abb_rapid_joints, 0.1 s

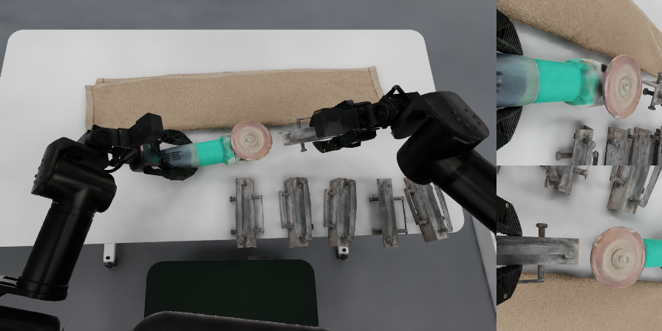R joints -46 -58 58 -106 4 22 58, 481 -199 91, 21 37 -90, 94 18 29, 34. L joints -13 23 -17 -94 -18 22 -72, 446 92 22, 15 -71 -69, -98 -20 0, 59. Camera 152 -2 858, 31 -5 -95, -1 -100 4
T_ROB_R: MoveAbsJ [-46.0,-58.5,58.0,-105.9,4.1,21.8,58.4], vmax, fine, tool0;
T_ROB_R: g_MoveTo 34.5;
T_ROB_L: MoveAbsJ [-12.8,22.5,-16.7,-94.0,-17.9,22.1,-72.1], vmax, fine, tool0;
T_ROB_L: g_MoveTo 59.2;

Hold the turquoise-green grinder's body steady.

T_ROB_R: MoveAbsJ [-46.1,-58.5,57.8,-106.1,4.1,21.8,58.3], vmax, fine, tool0;
T_ROB_R: g_MoveTo 0.0;
T_ROB_L: g_MoveTo 17.7;
